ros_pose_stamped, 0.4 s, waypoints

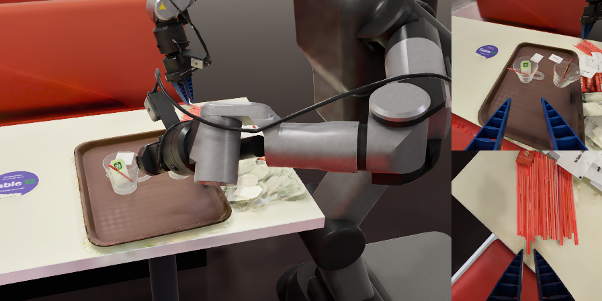R 289 -393 23, -22 22 -95, 71 71 0, 16. L 458 126 169, 30 -79 -53, -93 -36 1, 47. Camera 545 1001 739, -22 -82 -53, -97 26 0
right_pose: {position: {x: 0.2890, y: -0.3933, z: 0.0234}, orientation: {x: -0.379, y: -0.912, z: -0.059, w: 0.144}}
right_gripper: {position: 0.0158}
left_pose: {position: {x: 0.4585, y: 0.1257, z: 0.1687}, orientation: {x: 0.722, y: -0.494, z: 0.397, w: 0.278}}
left_gripper: {position: 0.0465}

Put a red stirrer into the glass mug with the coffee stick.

right_pose: {position: {x: 0.2868, y: -0.3915, z: 0.0169}, orientation: {x: -0.379, y: -0.912, z: -0.059, w: 0.144}}
right_gripper: {position: 0.0160}
left_pose: {position: {x: 0.4585, y: 0.1257, z: 0.1686}, orientation: {x: 0.723, y: -0.495, z: 0.396, w: 0.275}}
left_gripper: {position: 0.0472}
